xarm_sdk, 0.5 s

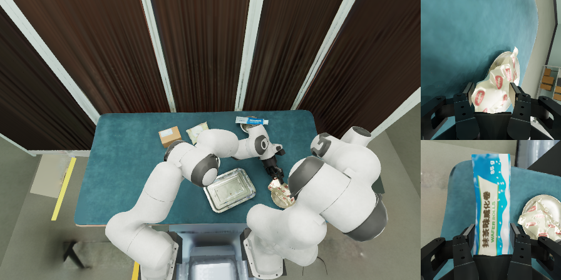R 245 -560 151, -26 10 -96, -13 98 13, 45. L 294 -373 41, -67 -39 -63, -54 -33 77, 49. Camera -91 -10 1191, 49 -1 -87, -4 -100 -1
right.set_servo_cartesian([244.6, -559.9, 151.5, 172.1, -13.9, -170.6])
right.set_gripper_position(449)
left.set_servo_cartesian([294.3, -372.9, 41.4, 129.3, 0.3, -59.3])
left.set_gripper_position(494)

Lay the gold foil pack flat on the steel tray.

right.set_servo_cartesian([244.7, -559.8, 151.5, 172.1, -13.9, -170.6])
right.set_gripper_position(53)
left.set_servo_cartesian([300.6, -370.5, 49.0, 129.1, 0.3, -59.6])
left.set_gripper_position(2)
